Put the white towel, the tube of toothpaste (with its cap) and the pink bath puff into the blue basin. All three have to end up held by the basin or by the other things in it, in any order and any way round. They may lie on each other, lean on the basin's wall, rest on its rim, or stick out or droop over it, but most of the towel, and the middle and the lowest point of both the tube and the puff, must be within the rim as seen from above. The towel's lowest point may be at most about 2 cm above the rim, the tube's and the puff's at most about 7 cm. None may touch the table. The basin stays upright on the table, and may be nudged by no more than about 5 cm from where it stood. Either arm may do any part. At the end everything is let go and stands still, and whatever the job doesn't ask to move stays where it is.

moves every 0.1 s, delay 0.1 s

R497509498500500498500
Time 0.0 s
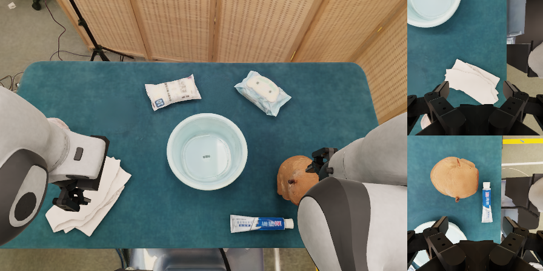C569 R561639272498600498495498400085e555553155 L438641277500600496494496400085e431553161

R495518495500499497500
R490536490500498493493
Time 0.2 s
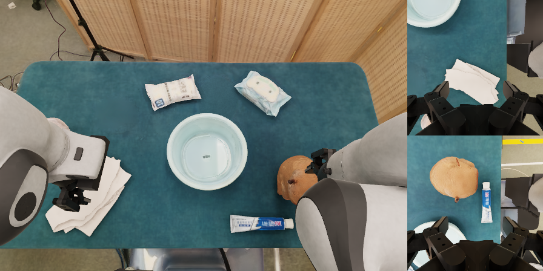C569 R560641271500600498496498400085e555554155 L438641277500600496494496400085e431553161

R487546487500498491493
R483556485499498489490
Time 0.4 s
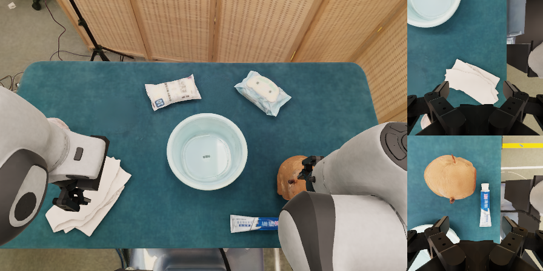C569 R558649269505600497497497400080e554554155 L438641277500600496494496400085e431553161

R482559485499498489494
R483557486499498490491
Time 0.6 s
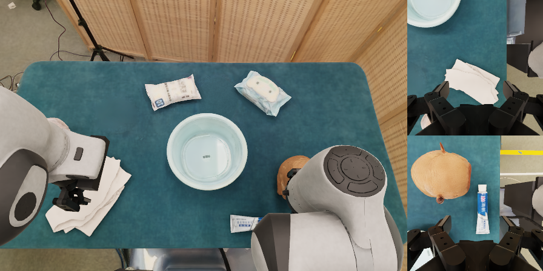C569 R554661265513599496499496400074e553553157 L438641277500600496494496400085e431553161

R484554487500498490494
R487544489500499492493
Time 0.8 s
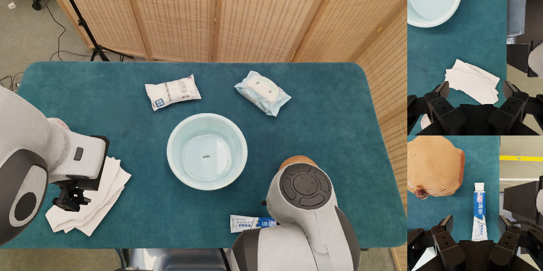C569 R551673262520598496500496400068e552550163 L438641277500600496494496400085e431553161

R489537492500499493500
R494523496500499495500
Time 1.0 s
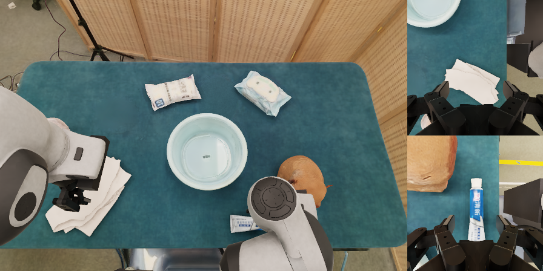C569 R548682259525597496501495400064e550548170 L438641277500600496494496400085e431553161

R496516497500499496500
R498507499
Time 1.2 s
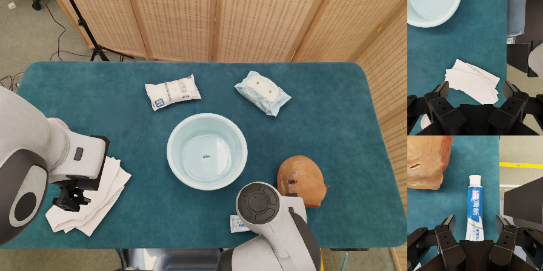C569 R547686258529596496501495400063e548547175 L438641277500600496494496400085e431553161

R500503500
hold
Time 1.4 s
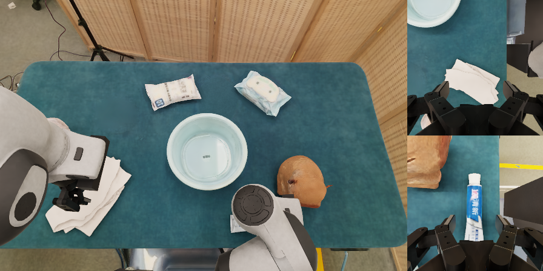C569 R546688258530595496502495400063e548547177 L438641277500600496494496400085e431553161

hold
hold
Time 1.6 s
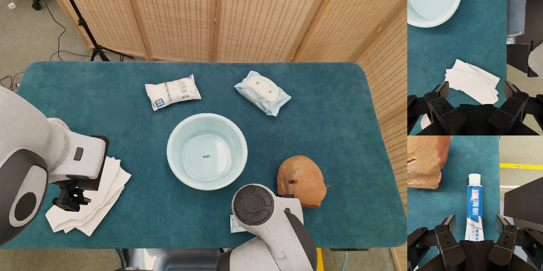C569 R547688258530595496501495400063e548547177 L438641277500600496494496400085e431553161

hold
R502507500
R504514500
R506528499
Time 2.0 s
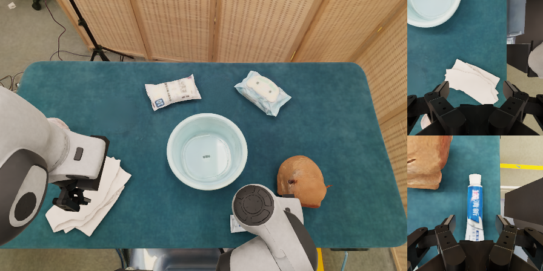C569 R547689258530595496502495400063e547547179 L438641277500600496494496400085e431553161

R508536499
R509536499
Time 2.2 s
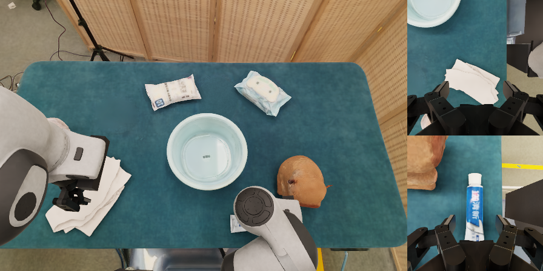C569 R549695258530595496502495400063e547546187 L438641277500600496494496400085e431553161

R509532500
R507522502
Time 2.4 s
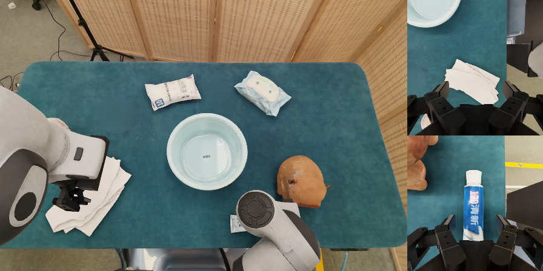C569 R551702257529596496502495400063e549546199 L438641277500600496494496400085e431553161

R504518501
R503512501
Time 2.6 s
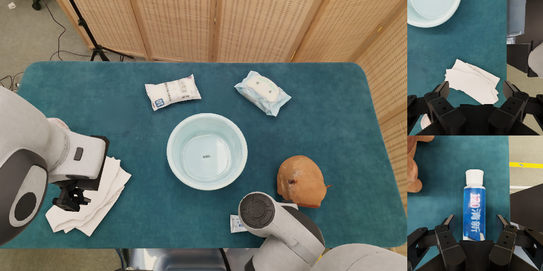C569 R552707257529596496502495400063e553547208 L438641277500600496494496400085e431553161

R503510501
R502506501500500500460
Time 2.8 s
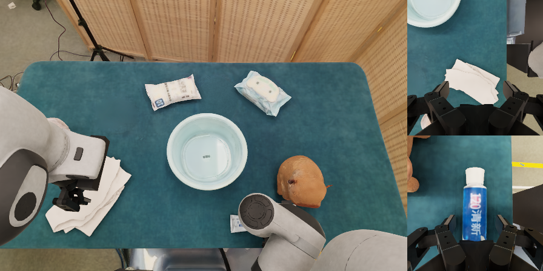C569 R552709257529596496502495400063e556548213 L438641277500600496494496400085e431553161

R501502501500500500460
R500499500501500500460
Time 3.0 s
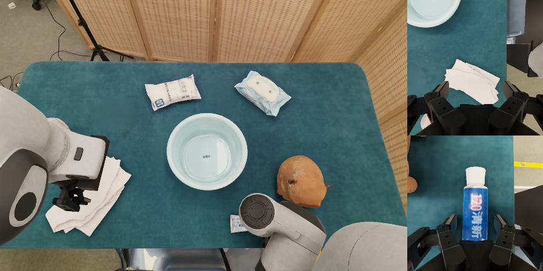C569 R553710258529596496502496400055e557549215 L438641277500600496494496400085e431553161

R501501496500500500460
R501502494499501500460
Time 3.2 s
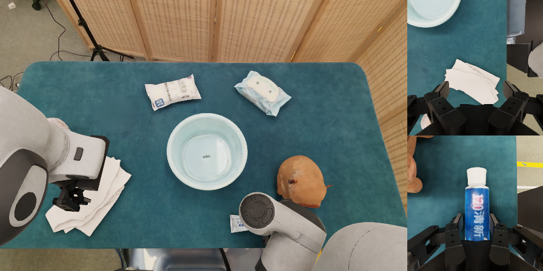C569 R553710259529596498502497400039e557549214 L438641277500600496494496400085e431553161

R501503494498501500464
R501503494498501500464
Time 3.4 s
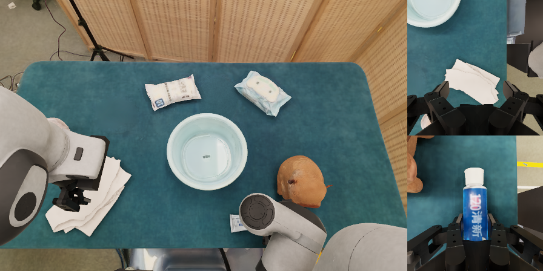C569 R553710259529596498502497400036e557549214 L438641277500600496494496400085e431553161

R501503494498500500464
R501503494
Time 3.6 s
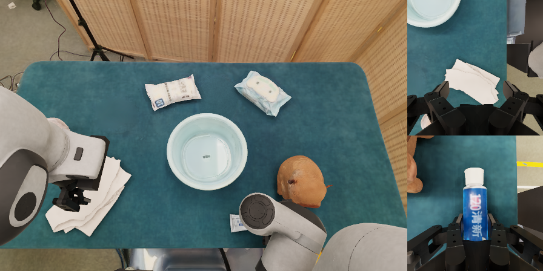C569 R553710259529596498502497400036e557549214 L438641277500600496494496400085e431553161

R501503494
R501503494
R501503494
R501503494
R501503494
R501503494
R501503494
R501503494
R501503494
R501503494
R501503494
R498494494
R495485495
R486466499
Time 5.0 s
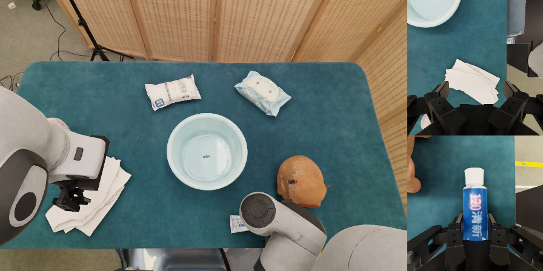C569 R552708258529596496502495400035e555548211 L438641277500600496494496400085e431553161

R479453504
R471443502e483501409
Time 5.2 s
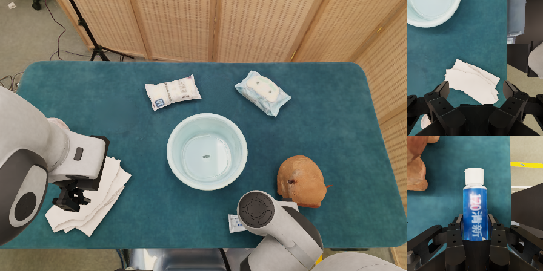C569 R550702258530595497502496400035e549547199 L438641277500600496494496400085e431553161

R465436504e499506414
R463445517
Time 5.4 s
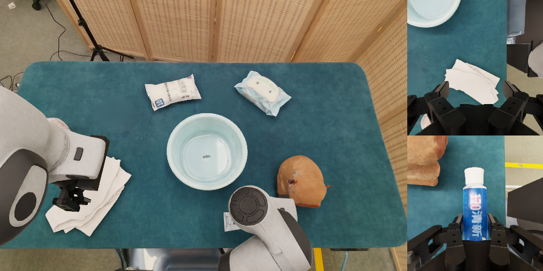C569 R544690259530595497502497400035e546547183 L438641277500600496494496400085e431553161

R469463530
R470484549
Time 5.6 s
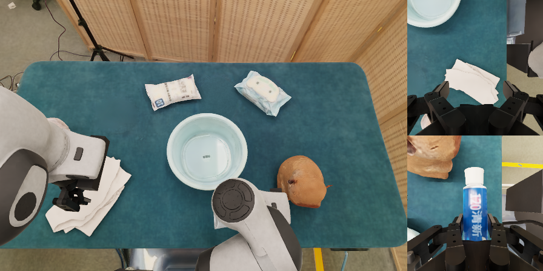C569 R536679263529596498503497400035e547548174 L438641277500600496494496400085e431553161

R470493555
R470499558500500499490
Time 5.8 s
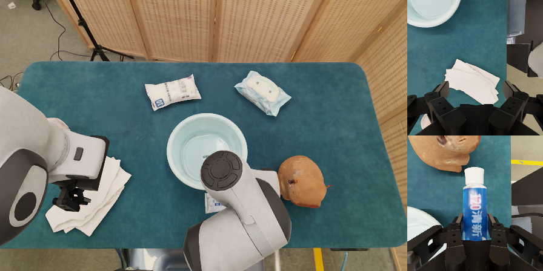C569 R530676273529596497502496400035e546547185 L438641277500600496494496400085e431553161

R472499558
R472497558
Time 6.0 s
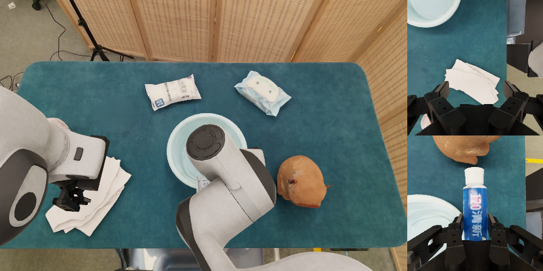C569 R524676285528596497502496400035e547547199 L438641277500600496494496400085e431553161

R471498557
R473506553501500500490
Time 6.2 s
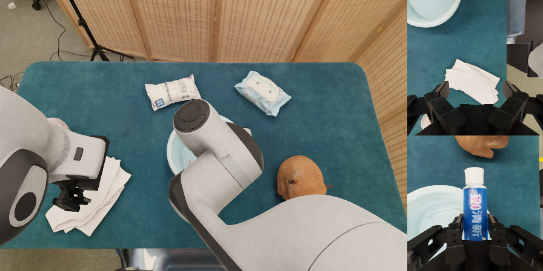C569 R518676297529596497503496400035e549549213 L438641277500600496494496400085e431553161

R476513549
R486525529
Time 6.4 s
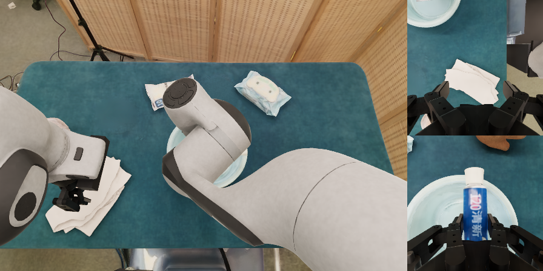C569 R512677308528596498503497400035e550553225 L438641277500600496494496400085e431553161

R493531515
R499525503
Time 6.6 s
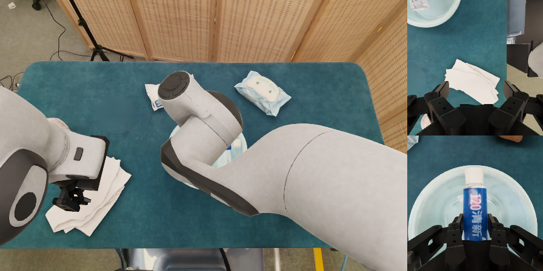C569 R509683314528596498503497400035e550558233 L438641277500600496494496400085e431553161

R499516501
R500504501
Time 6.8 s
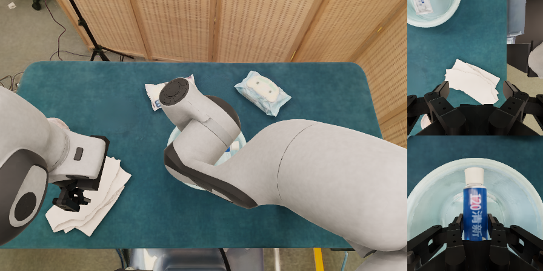C569 R509689314528596498503497400035e550560237 L438641277500600496494496400085e431553161

hold
hold
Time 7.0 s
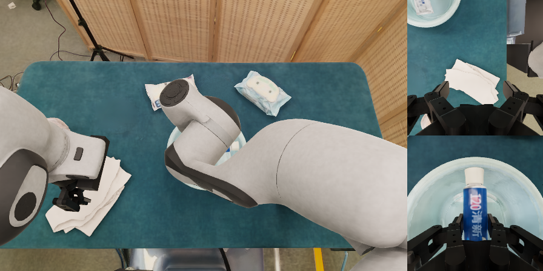C569 R509689314528596498503497400035e550560237 L438641277500600496494496400085e431553161

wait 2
R500507500
R500515499
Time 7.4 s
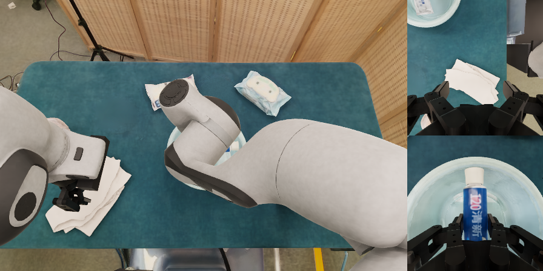C569 R509689314529596498503497400035e550561238 L438641277500600496494496400085e431553161

R500523499
R501525499
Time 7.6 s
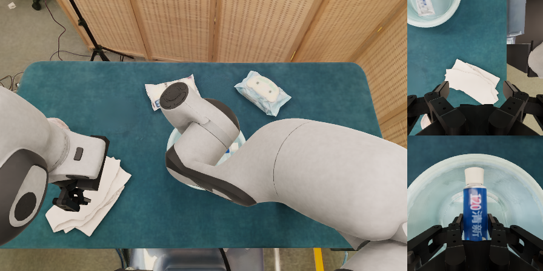C569 R509693314529596498502497400035e550562239 L438641277500600496494496400085e431553161

R501520499
R500516499
